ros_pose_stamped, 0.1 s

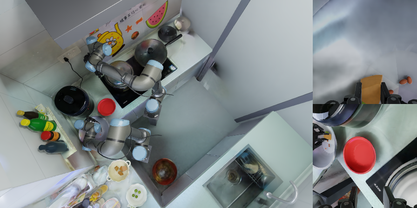R 483 -332 349, -6 47 -88, 11 -87 -47, 40. L 522 110 41, 3 -1 -100, -98 18 -3, 28. Camera -124 130 1582, 6 -26 -96, -97 -24 0
right_pose: {position: {x: 0.4831, y: -0.3323, z: 0.3492}, orientation: {x: -0.968, y: -0.061, z: 0.017, w: 0.244}}
right_gripper: {position: 0.0396}
left_pose: {position: {x: 0.5225, y: 0.1096, z: 0.0407}, orientation: {x: -0.641, y: 0.767, z: -0.013, w: 0.008}}
left_gripper: {position: 0.0276}

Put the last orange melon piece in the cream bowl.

right_pose: {position: {x: 0.4831, y: -0.3323, z: 0.3494}, orientation: {x: -0.968, y: -0.061, z: 0.017, w: 0.244}}
right_gripper: {position: 0.0403}
left_pose: {position: {x: 0.5231, y: 0.1098, z: 0.0432}, orientation: {x: -0.641, y: 0.767, z: -0.014, w: 0.009}}
left_gripper: {position: 0.0277}
